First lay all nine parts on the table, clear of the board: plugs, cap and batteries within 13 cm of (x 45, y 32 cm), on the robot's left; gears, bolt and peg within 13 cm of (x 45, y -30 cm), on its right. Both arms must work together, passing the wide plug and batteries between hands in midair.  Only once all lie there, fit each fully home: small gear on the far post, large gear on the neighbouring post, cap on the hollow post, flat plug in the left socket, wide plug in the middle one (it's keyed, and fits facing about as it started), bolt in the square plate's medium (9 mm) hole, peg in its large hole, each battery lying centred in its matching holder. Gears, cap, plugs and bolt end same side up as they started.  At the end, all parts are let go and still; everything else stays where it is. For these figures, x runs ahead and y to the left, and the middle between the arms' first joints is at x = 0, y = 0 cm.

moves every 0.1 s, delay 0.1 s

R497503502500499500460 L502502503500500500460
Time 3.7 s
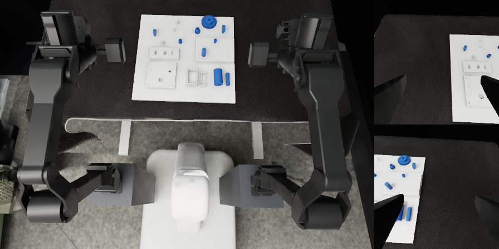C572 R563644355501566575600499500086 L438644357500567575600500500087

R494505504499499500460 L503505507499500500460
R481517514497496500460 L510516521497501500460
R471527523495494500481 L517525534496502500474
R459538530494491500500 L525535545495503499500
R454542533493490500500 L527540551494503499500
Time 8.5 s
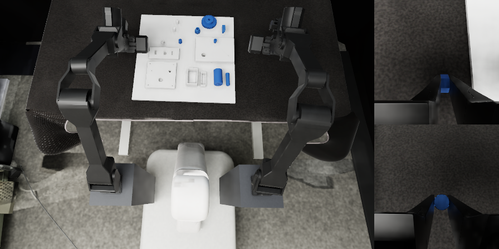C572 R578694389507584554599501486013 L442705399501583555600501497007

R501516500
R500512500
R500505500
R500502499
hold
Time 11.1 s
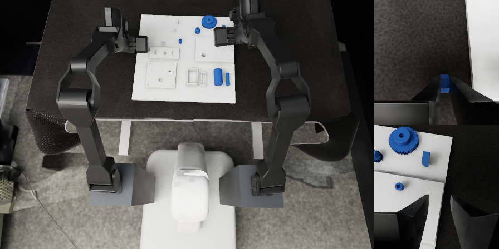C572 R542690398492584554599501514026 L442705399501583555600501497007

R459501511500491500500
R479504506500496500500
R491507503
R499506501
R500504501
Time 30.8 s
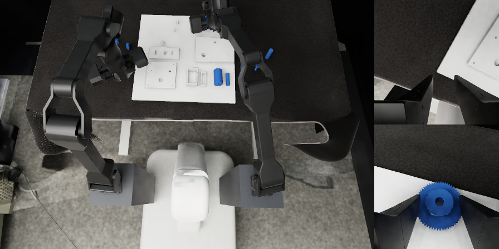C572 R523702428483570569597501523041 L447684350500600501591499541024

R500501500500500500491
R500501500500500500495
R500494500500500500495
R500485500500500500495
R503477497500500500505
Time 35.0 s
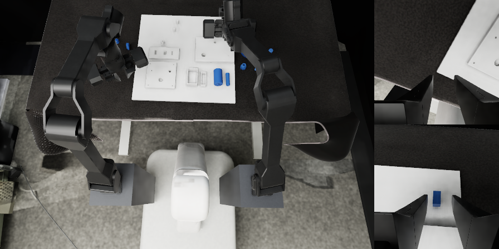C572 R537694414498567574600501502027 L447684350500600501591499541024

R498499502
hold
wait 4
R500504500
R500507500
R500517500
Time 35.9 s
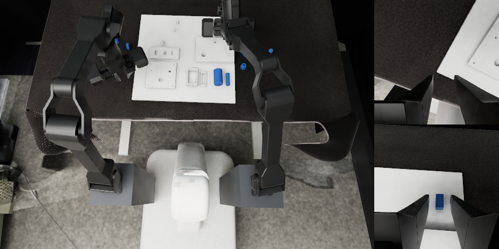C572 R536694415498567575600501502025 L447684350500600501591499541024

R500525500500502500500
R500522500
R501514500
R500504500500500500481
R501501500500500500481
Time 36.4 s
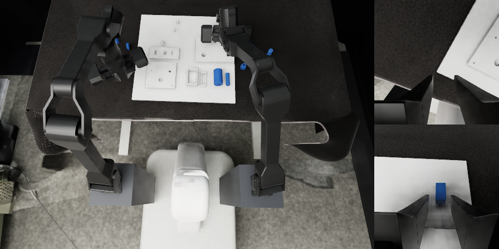C572 R537703415500567575600501499020 L447684350500600501591499541024

R500500500500500500494
hold
R500493500
R500487500
R498479497501499500500
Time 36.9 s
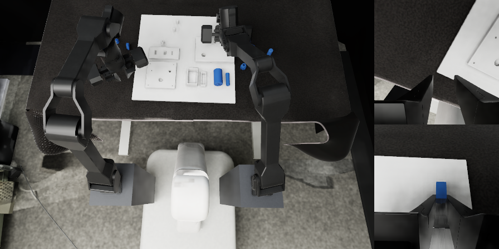C572 R537702414500567574600501499009 L447684350500600501591499541024

R495475494
R483484479503495499500
R472495465505491499500
R461501452506488500500
R456499445507487501500
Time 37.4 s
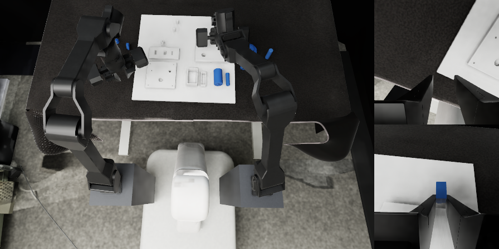C572 R529695404494563577600500508009 L447684350500600501591499541024

R454498441508487501500
R454498441508487501500
R455499442507487502500
R454499442507486502500
R454498442507487503500
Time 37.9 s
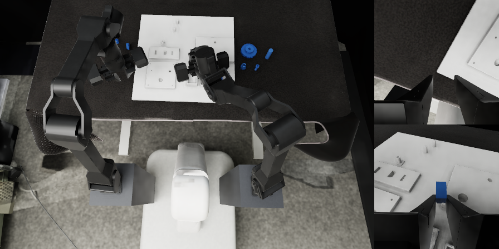C572 R506694375473552581595500532009 L447684350500600501591499541024

R455498441507487503500
R460499447506488503500
R464499453505490503500
R477498470504494503500
R489499484502497502500
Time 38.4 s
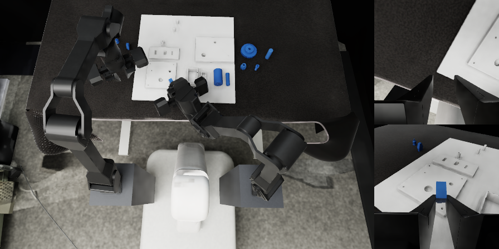C572 R486693349454542578586500550009 L447684350500600501591499541024

R498500495
hold
hold
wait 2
L505500501
L510500501500499500500
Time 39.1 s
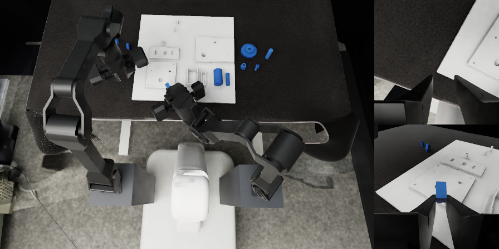C572 R484693346452540578585501552009 L447684350500600501591499541024

L530500504500496500500
L548500507500494499500
L561501508500493499500
L565501509499493499500
L552503502499494499500
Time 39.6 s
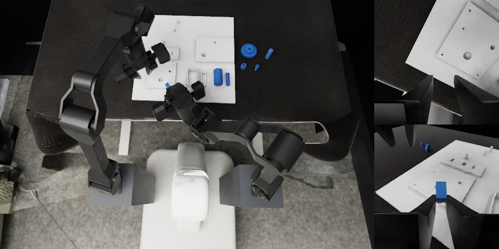C572 R484693346452540578585501552009 L468684354500600501588500548024

L537504494500496499500
L517504494
L506502498
hold
hold
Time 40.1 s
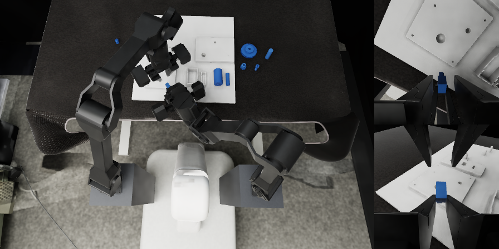C572 R484693346452540578585501552009 L481686352500600500585499553024

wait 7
L501502499
L502505497
L503512494
L505517493
L504515494
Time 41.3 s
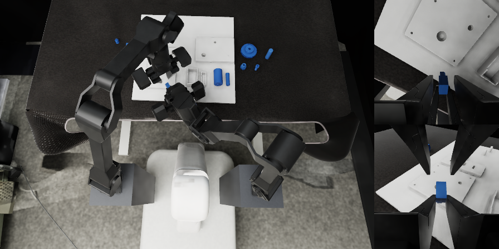C572 R484693346452540578585501552009 L481689351500600501585499552024

L503509496499500500500
L501503498499500500482
L500501500500499500482
L500501500500499500495
hold
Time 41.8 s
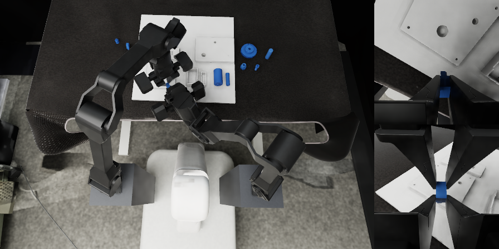C572 R484693346452540578585501552009 L482692350500600500585500552009

hold
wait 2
R499500500500500500514
R500499500500500500514
R500500500500500500509
hold
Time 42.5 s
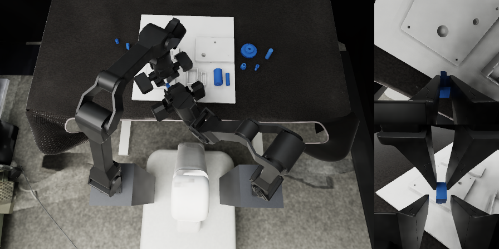C572 R484692346452540578585501552024 L482692350500600500585500553009

R507498488
R514496477
R520497482497502498500 L492501503499502501500
R523500494495505497500 L485502505498504501500
R539503511488512495500 L464505511494508501500
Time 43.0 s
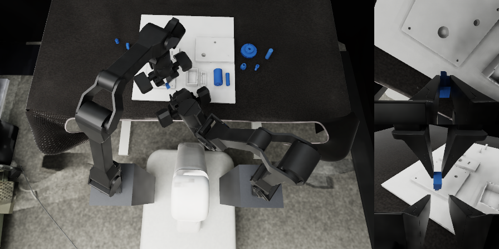C572 R490691341454542578586501550021 L481692350500600499585501552009

R553505522482518493500 L448507516492511500500
R564505530478523493525 L436509521491513498500
R565505531476524494525 L432510521490515497500
R559505528478523496512 L437509520491514495500
R552504524480520497500 L442508519492512494500
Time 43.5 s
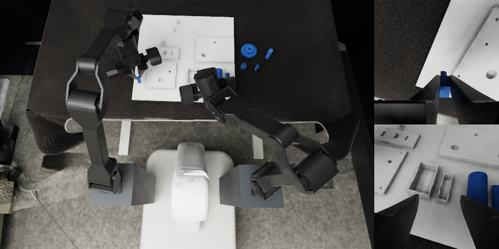C572 R515693352484568571598501521050 L456696358502599486593503535009

R532504514488512498500 L462509512493508496500
R517502507494507499500 L478512507495505497500
R504502501497502500500 L492516503495502499500
L497518501495500500500
L500512500496500500500
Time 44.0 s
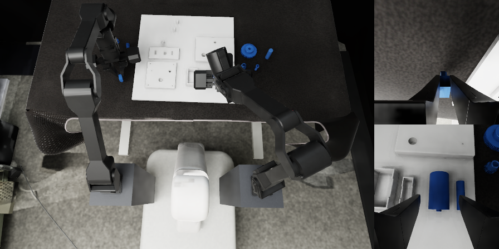C572 R529694358499581558600501500047 L438703363507596473597500524009

L501505500
hold
hold
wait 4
R500504500
R500507501
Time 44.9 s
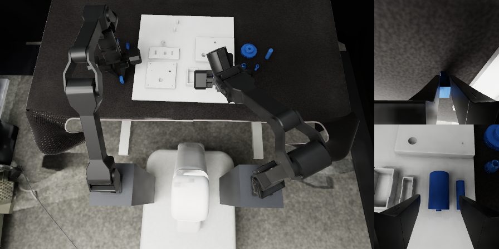C572 R529694358499581558600501500047 L438705363507595471597500523009

R500517500
R500526500
R500522499
R500514499
R500505500500500500478
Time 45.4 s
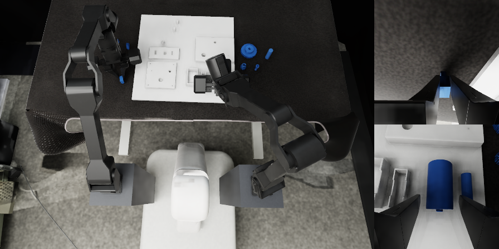C572 R529702358499581558600501500047 L438705363507595471597500523009

R500503499500500499478
R500500500500500500491 L500500501500500500514
L500500500500500500514
R500494500 L500500500500500500508
R500488499
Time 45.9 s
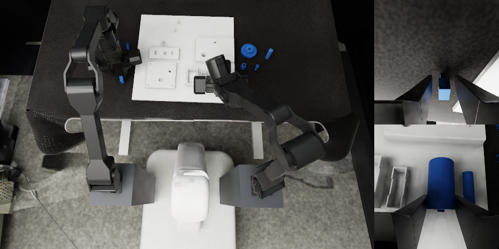C572 R529703358499581558600501500030 L439706363507595470597500523026

R497481498501499500506 L500490501503500500500
R493477497502498500500 L500483501505500500500
R474483492505491500500 L506480499506498501500
R458491487508485501500 L513481497506497502500
R441497480511479502500 L534481493507493504500
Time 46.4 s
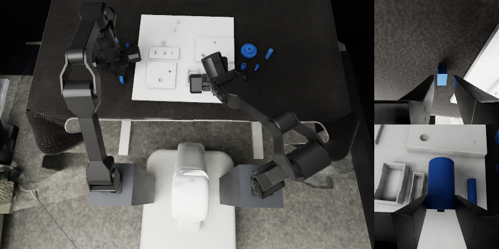C572 R522695356494579561600501509030 L440699362506597476597500525021

R434496477513476503500 L550481490508490506500
R432496476513476504500 L562479487510486505527
R436495478512478504500 L566477487511485503527
R455497485508484503500 L562479487510486501513
R471498490505490502500 L556483486509488500500
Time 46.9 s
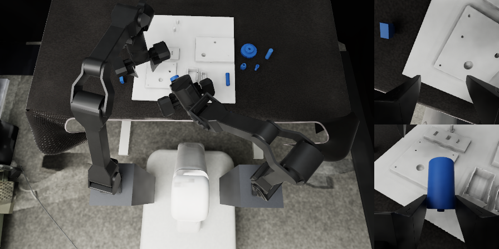C572 R491693345464564568589501546030 L467689358500600493590503543050

R489499496503496501500 L537492486506492500500
R496500498 L522498487503496500500
L508501493
L502500498
hold
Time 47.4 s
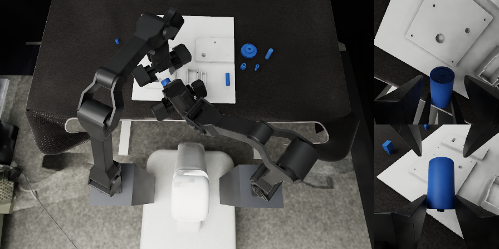C572 R486693343459561568586501552030 L481686353500600500586500552048

hold
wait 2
L501502498
L502505497
L504511495
L505515493
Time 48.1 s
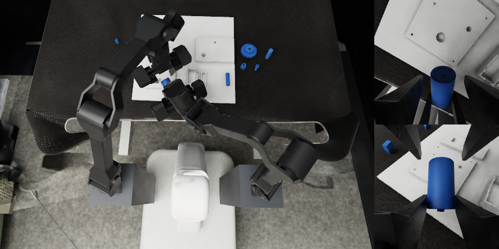C572 R486693343459561568586501552030 L481687352499600500586500552048

L504513494
L502508497
L501503499500500501476
L500500499500500501476
L500499500500500500490
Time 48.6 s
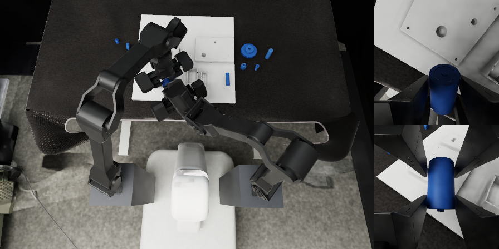C572 R486693343459561568586501552030 L482691350499600500586501552032

L500500500500500500495
L500500500500500500495
L500500500500500500495
L500500500500500500505
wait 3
R500500500500500500514
R500500500500500500514
R500500500500500500509
hold
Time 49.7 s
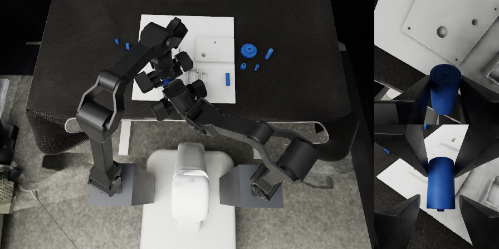C572 R486693343459561568586501552047 L482691350498600500586501552030

R506495489
R512489478
R519492484498502499500 L496500503500494499500
R523496495497505498500 L491501506501488498500
R539503511495511497500 L478502512501472495500
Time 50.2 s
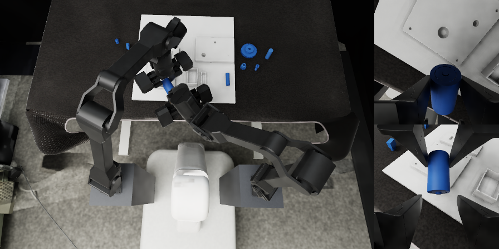C572 R492690338460562568586500550042 L481692350499600500583501556030

R552507521492516497500 L468503518502459493500
R564509529490521496482 L460503522502449491500
R566509529489521496482 L458503524502446490500
R567508530489522498493 L458504524501445489500
R565509529489521499509 L457504524501446488500
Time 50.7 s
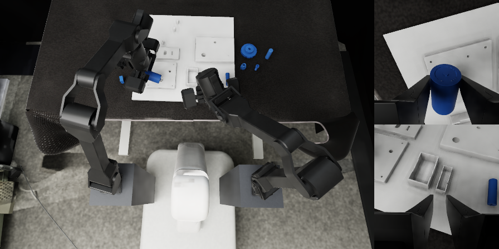C572 R520693350486574566598500521021 L464693359507599507519491598030

R550507522491516499500 L457504524501446488500
R536506516493512499500 L457503524501446487500
R517503508497506500500 L459503523501449487500
R507501503 L461504522501453487500
L473505516500466491500
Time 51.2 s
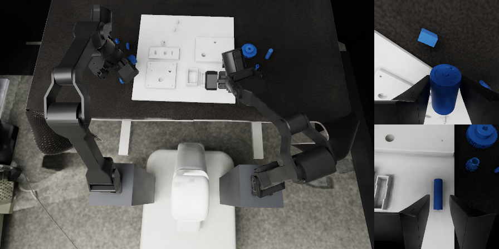C572 R539696358501581559600500499023 L442695371513597520431494572030

L482505510500478494500
L493510505500491497500
L497516502500497499500
L500520501
L501520501
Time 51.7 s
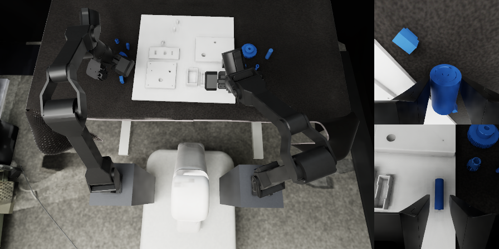C572 R539696358500581559600500499023 L436700374513596524413499550030

L500514501
L500508500
L500503501
hold
hold
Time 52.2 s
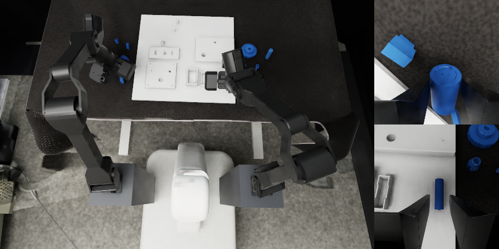C572 R539696358500581559600500499023 L436705374513596525414499550030

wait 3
R500504500 L500500500500500500514
R500508500 L500501499500500500514
R500518500 L500500500500500500509
R500525500
R500521500 L500488500
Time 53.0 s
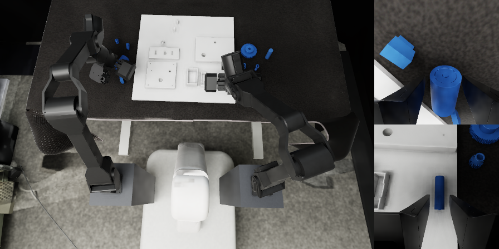C572 R539699358500581559600501499023 L436706374513596524414499550042

R500513500 L500478499
R500505500499500500485 L504475498501505501500
R500502500499500500485 L508478495500510503500
R500500500500500500495 L520484490500525507500
L529488486500538511500
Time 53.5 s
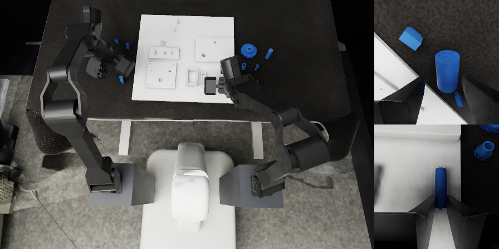C572 R539705358500581558600500499012 L438696373514596523420497560042

R500494500 L537491483500548513483
R501488500 L539489482499552513483
R497479500501499500500 L540489481499554513494
R492475499502498501500 L540489480500555512507
R473482494505492501500 L540490481499555511500
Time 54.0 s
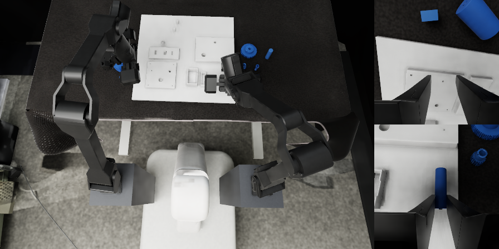C572 R538700358500581558600500500012 L457691365511599511495490599027

R457491489508487500500 L540489481498555511500
R439495484511482501500 L537489482498552510500
R431494483513480502500 L536490482498550508500
R427492483514479504500 L529495482499537506500
R428493483513479504500 L523499482499524504500
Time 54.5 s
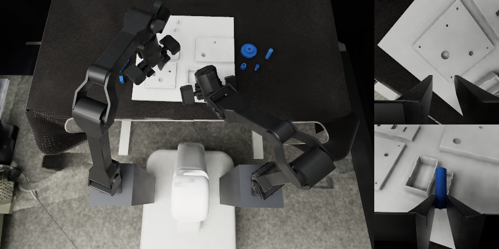C572 R512695351480570568596501527012 L476685356502600501577498564025

R437494484511482504500 L512501488499510502500
R445495486509485504500 L505500495500504501500
R466496492506491503500 L500501499
R483497496503495502500
R495499499
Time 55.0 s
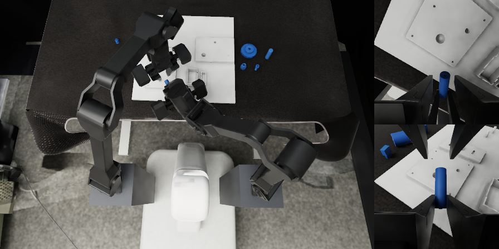C572 R486693345458557570586501551012 L481686353500600500586500552025

R498500499
hold
hold
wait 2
L501502498
L501504498
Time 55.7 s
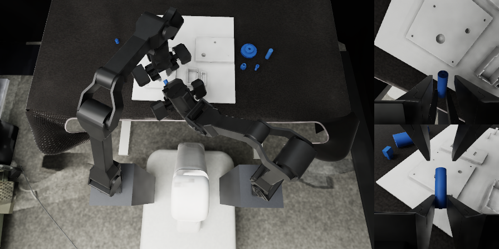C572 R486693345457557570586501551012 L481686353500600500586500552025

L503510495
L505515494
L504514494
L503508497
L501502499500500500483
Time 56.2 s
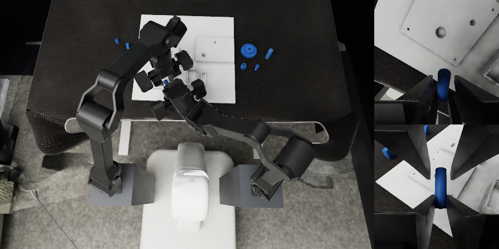C572 R486693345457557570586501551012 L482691350499600500586500551025

L500500500500500500483
L500500500500500500494
hold
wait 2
R500500501500500500515 L500500500500500500505
R500500501500500500515
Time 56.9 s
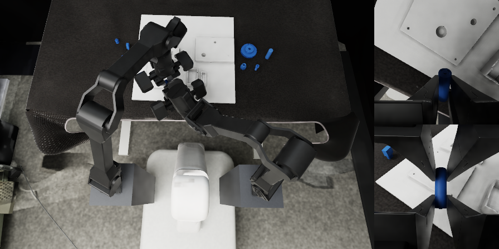C572 R486693345457557570586501551014 L482691350499600500586500552012

R500500500500500500509
hold
R507495489
R513490478
R519492484500502500500 L492501502499502500500
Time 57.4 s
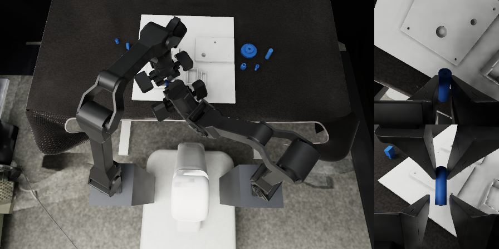C572 R487691342457557570585501552024 L482691350499600500586501552012

R522496496500503500500 L484502504498503501500
R538501514501507500500 L463504507496507502500
R550503526501510501500 L446506509494511503500
R560504534502512501506 L433508512492514502500
R563504536502513501506 L429508512491515500500
